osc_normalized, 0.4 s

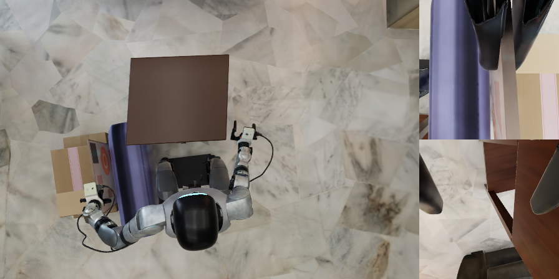R 296 -259 658, 88 -20 -44, 25 97 5, 78. L 77 407 669, 44 7 -90, -8 100 4, 7. Camera 160 -4 2010, 6 -7 -100, -12 -99 6

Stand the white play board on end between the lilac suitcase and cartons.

[0.000, 0.000, 0.000, 0.000, 0.000, 0.000, -1.00, -0.004, 0.000, -0.049, 0.003, 0.004, 0.003, 1.00]
